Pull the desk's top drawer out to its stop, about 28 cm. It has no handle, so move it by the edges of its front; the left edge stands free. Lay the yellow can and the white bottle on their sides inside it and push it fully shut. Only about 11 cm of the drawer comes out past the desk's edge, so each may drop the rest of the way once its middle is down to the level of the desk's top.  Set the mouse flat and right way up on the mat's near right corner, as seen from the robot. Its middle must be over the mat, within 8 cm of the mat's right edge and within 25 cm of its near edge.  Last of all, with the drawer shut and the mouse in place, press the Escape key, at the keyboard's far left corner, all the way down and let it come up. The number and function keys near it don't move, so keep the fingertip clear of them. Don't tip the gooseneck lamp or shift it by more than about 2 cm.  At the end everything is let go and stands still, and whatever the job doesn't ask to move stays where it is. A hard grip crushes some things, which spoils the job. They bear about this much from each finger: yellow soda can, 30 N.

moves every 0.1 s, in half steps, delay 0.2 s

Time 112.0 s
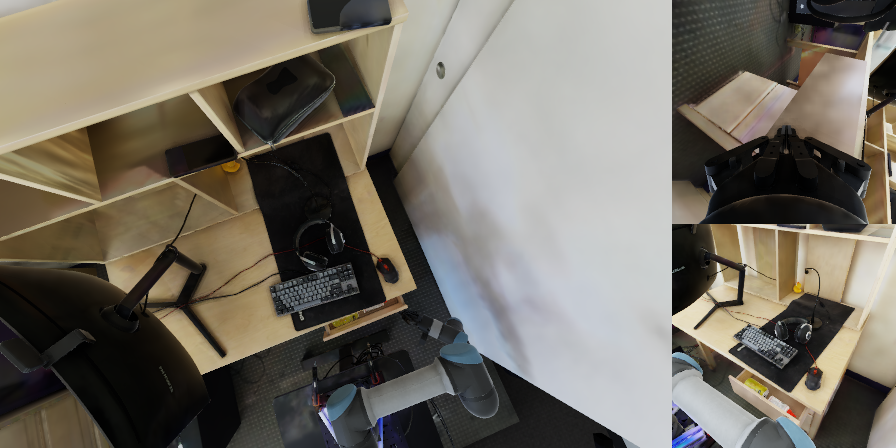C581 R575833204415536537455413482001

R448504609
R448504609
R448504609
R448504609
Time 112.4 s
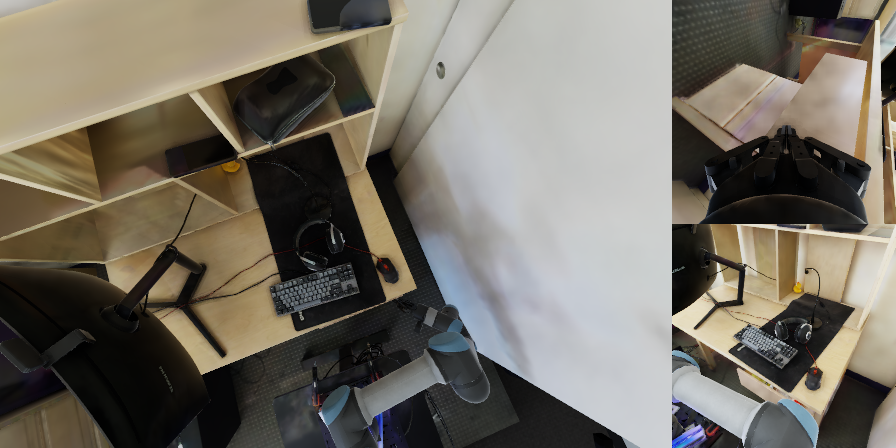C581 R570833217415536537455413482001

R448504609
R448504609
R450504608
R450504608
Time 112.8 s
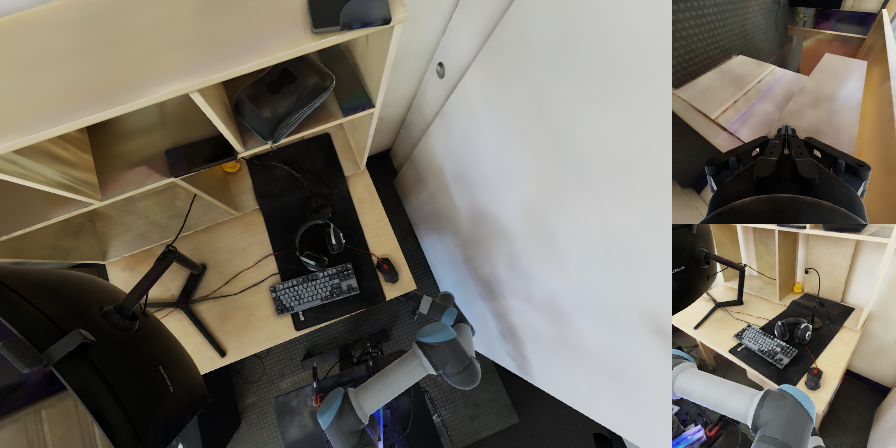C581 R565833230415536537455413482001

R450504608
R453504599
R457504592
R462504575
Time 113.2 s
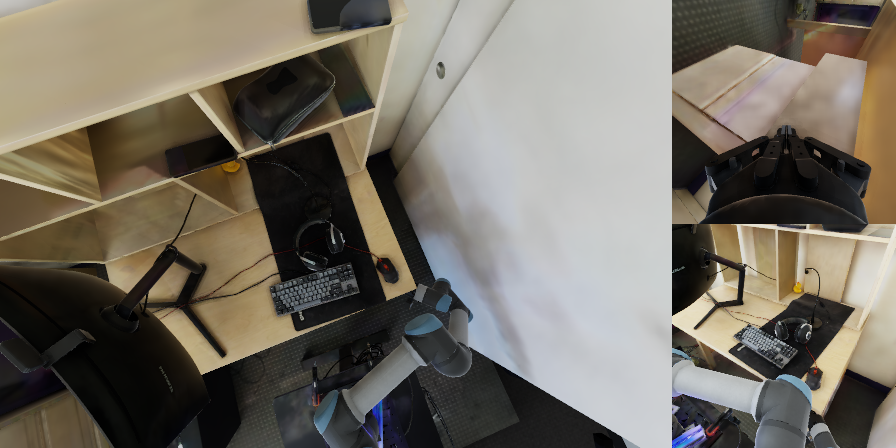C581 R560833243415536537455413482001

R469504560
R476506541
R482506524
R487506513
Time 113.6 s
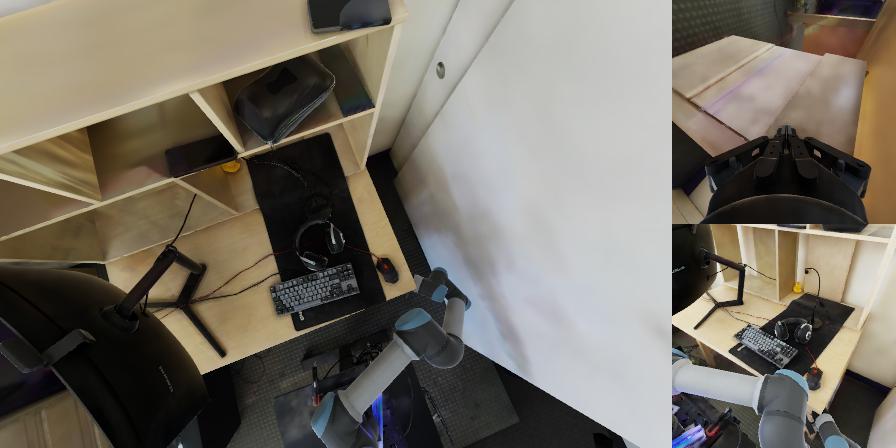C581 R556833251415536537455413482001

R489506506
R492506503
R492506500
R492506500
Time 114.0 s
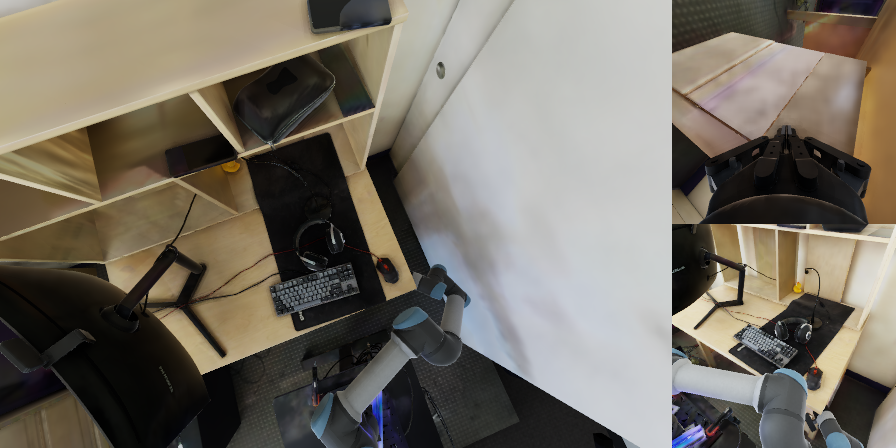C581 R556833253415536537455413482001

R493504499
R493504499
R506502480501498496499
R517502460504498493499
R542498418508498483499
R567492384513496476499
R587484352515496467499
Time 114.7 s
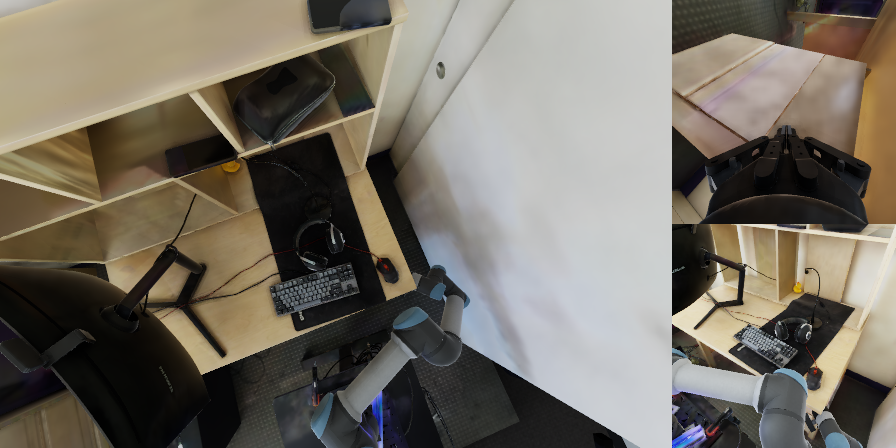C581 R556834250415537537454413481001

R599478331518494462499
R601450327517492452499
R598426327517490443499
R581384350515486433499
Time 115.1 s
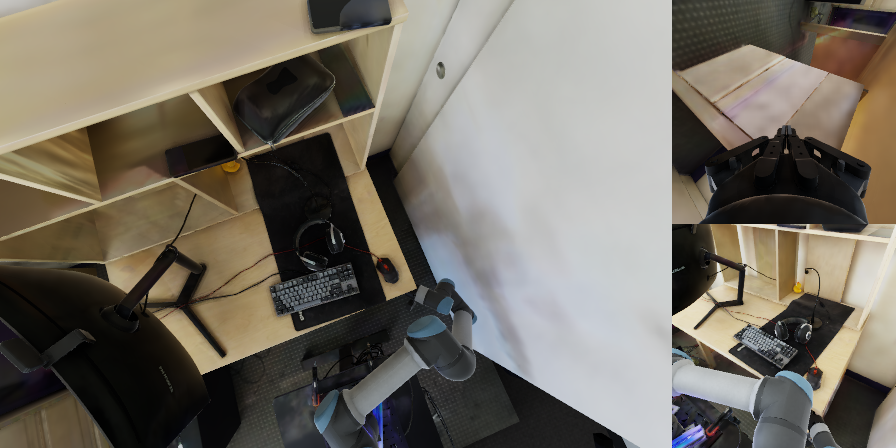C581 R566832233420546538443421475001

R564352369511482426499
R546324399508480421499
R531306421505478418499
R512298459499476418540
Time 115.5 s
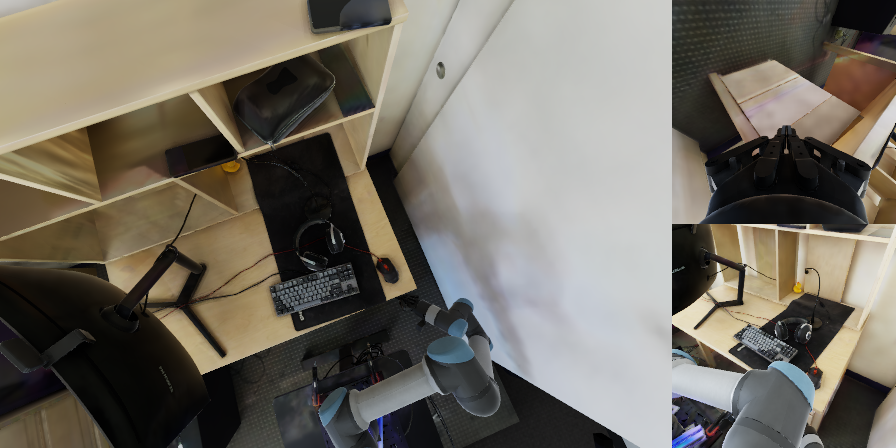C581 R575818216432564537426441467001

R497294489495472417540
R475304534488470421540
R458314568484468425540
R443334604480468429540
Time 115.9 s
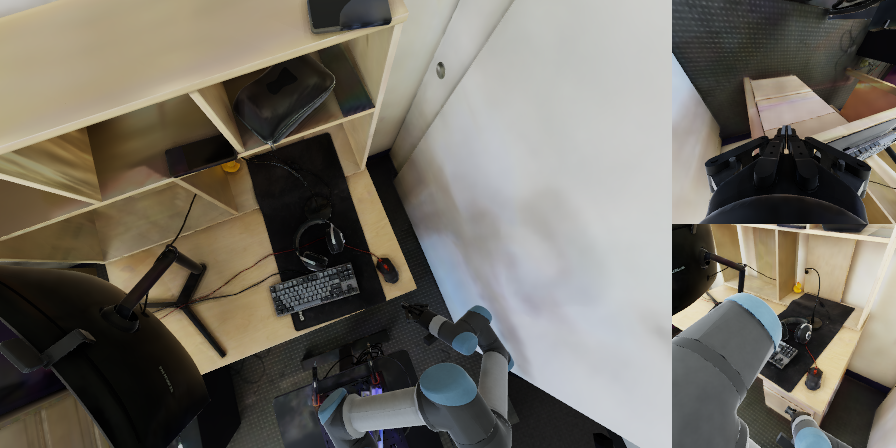C581 R577794212454584530415468458009

R432352629477468435540
R427392648477470441540
R426428660478472445540
R437464640483478458540
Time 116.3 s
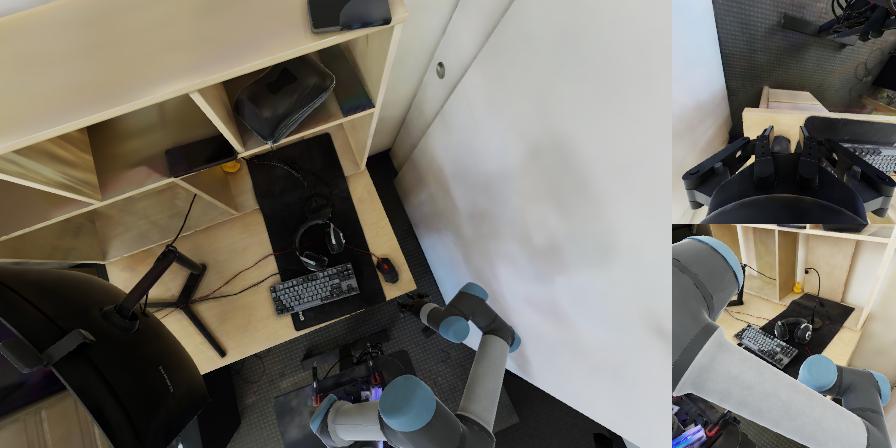C581 R570776225476596516415488448045

R448492618487482468528
R465504578491488480513
R479506547496494487505
R489506523497496494500
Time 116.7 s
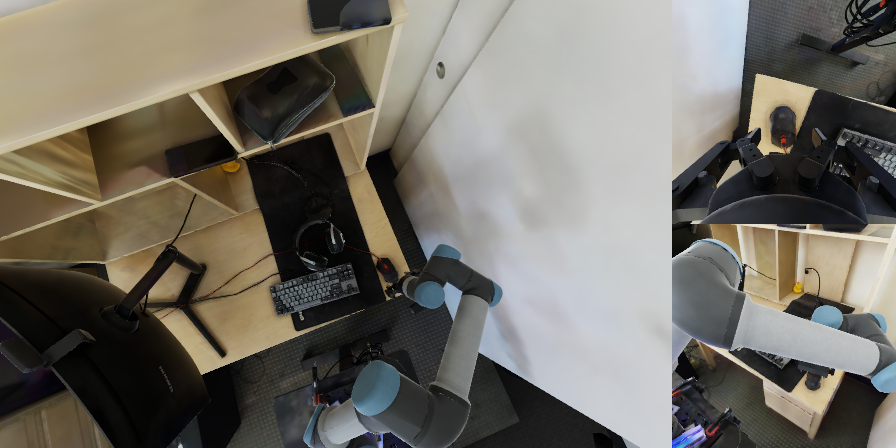C581 R563771241492599508419498441083

R496504510
R500504503
hold
hold
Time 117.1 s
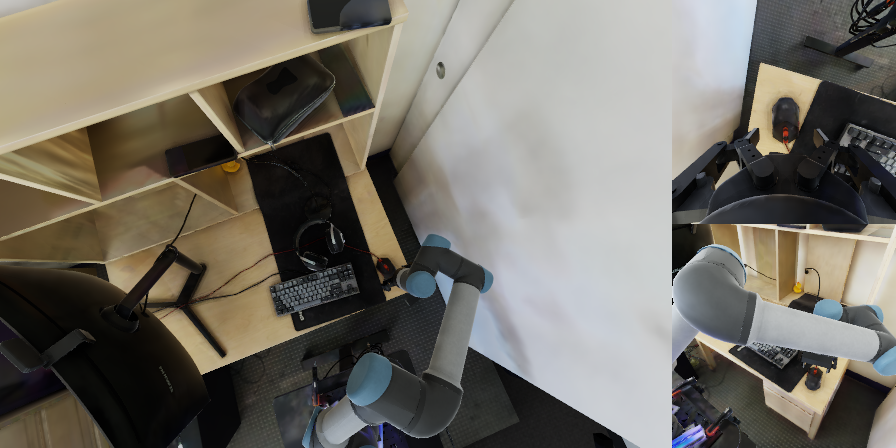C581 R561772244494600507420499440084

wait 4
R497516503
R497532506
R493566510
R490594513
R489604511
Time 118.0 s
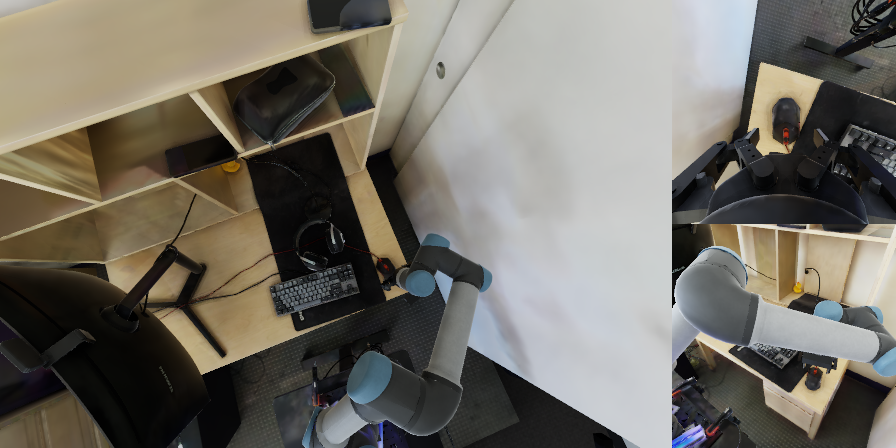C581 R562774244494600507420499440084

R490606510
R493592507
R493578504
R494556503
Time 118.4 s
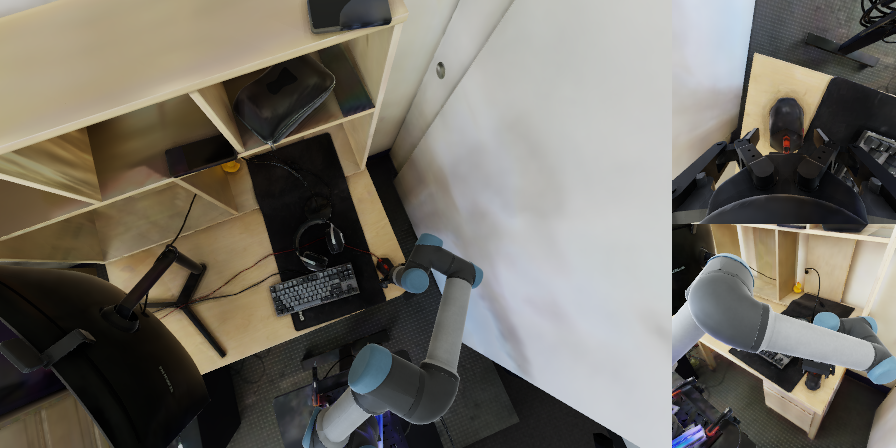C581 R561786246494600507420499440084

R496536501
R496520501
R497510500
R497506500500500500460
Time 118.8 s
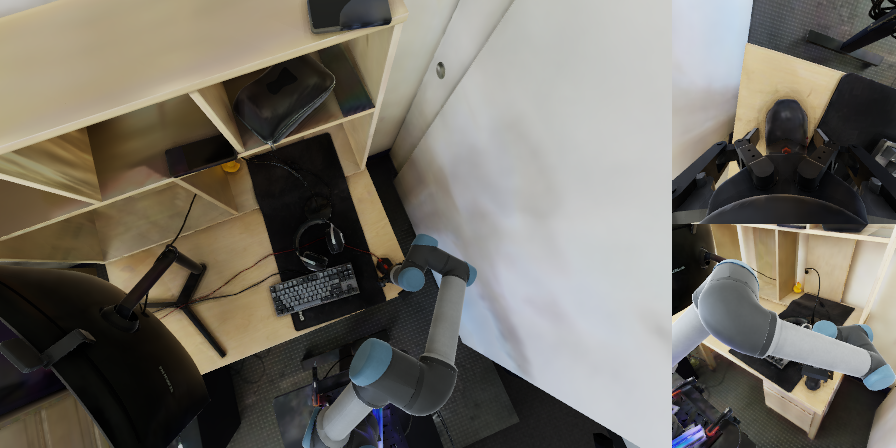C581 R560793246494600507420499440084

R497502500500500500460
R499500499500500500460
hold
R500498500500500500460
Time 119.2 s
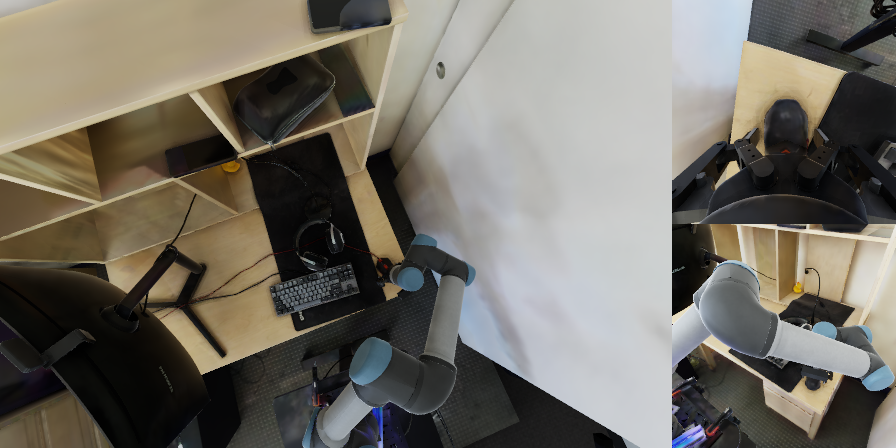C581 R560793246494600507420499440076

R500498500500500500460
R500480500500500500460
R500462500500500500460
R500464500
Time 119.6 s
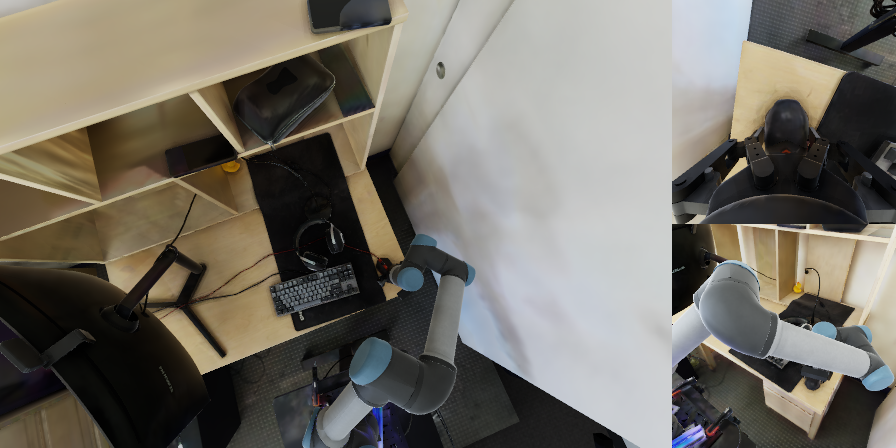C581 R560793246494600507420499440065

R501466501
R503474503
R503480503
R503484503
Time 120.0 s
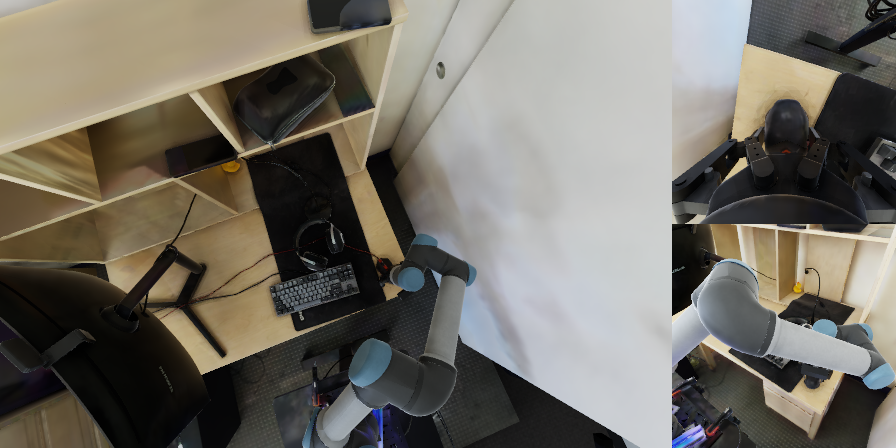C581 R560791246494600506420499440065

R503488503
R503492503
R503496503
hold
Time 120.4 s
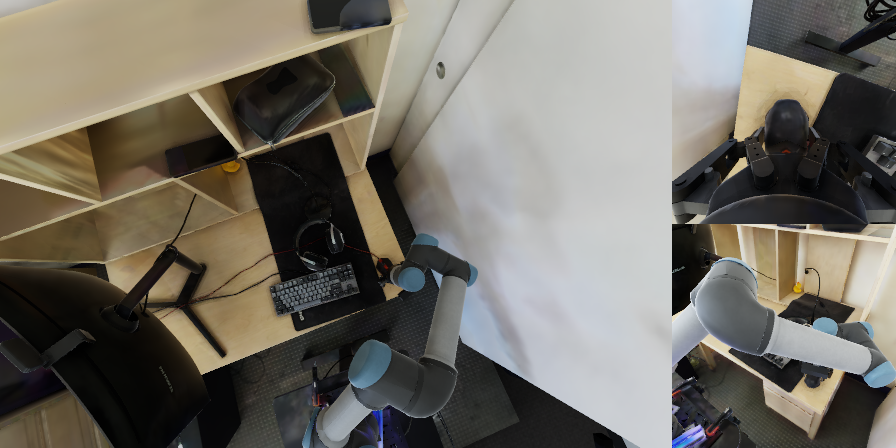C581 R560789246494600506420499440065

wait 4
R486502483500508500490
R473502468500514500490
R447500440500526500490
R426498418500536500490
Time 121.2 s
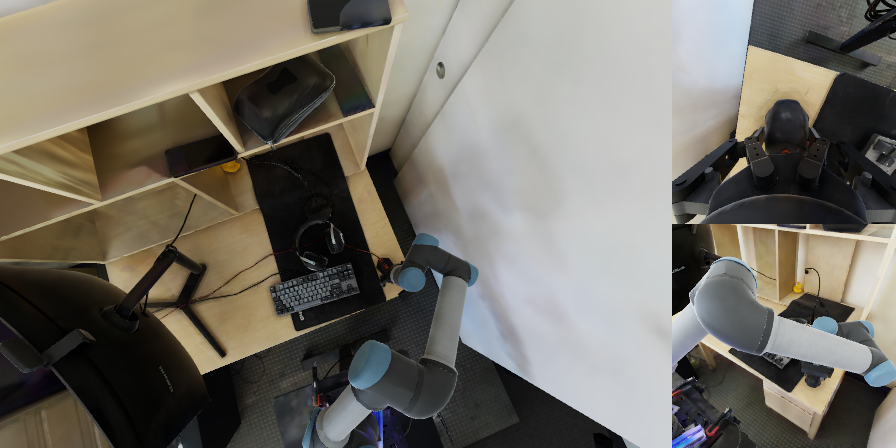C581 R559789246494600507419500441065

R413502406500542500490
R407506400500544500490
R426520421500536500490
R446530441500526500490
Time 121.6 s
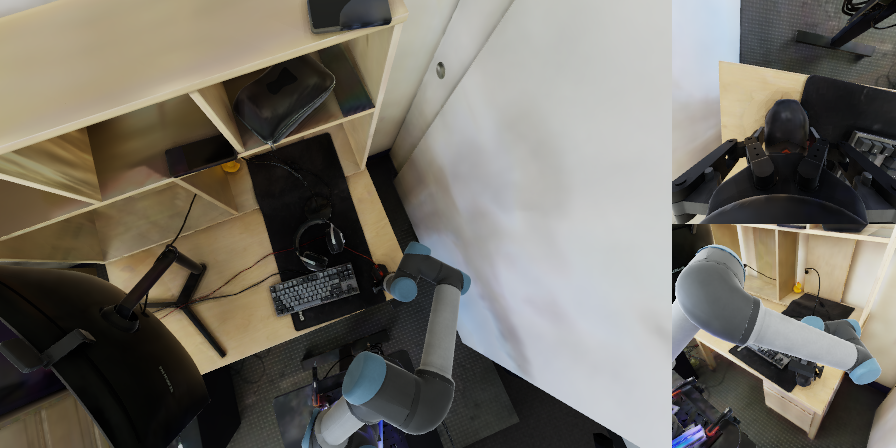C581 R551789236495600508412500453065

R466528463500514500490
R480520480500508500490
R489512489
R493506496
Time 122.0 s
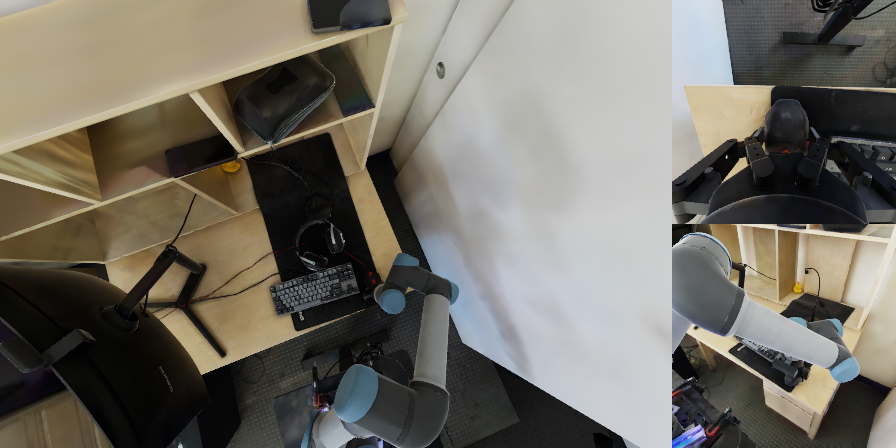C581 R545792230496600508407500463065

R494504497
R496502499
R496500499499500499514
R496500499499500499513
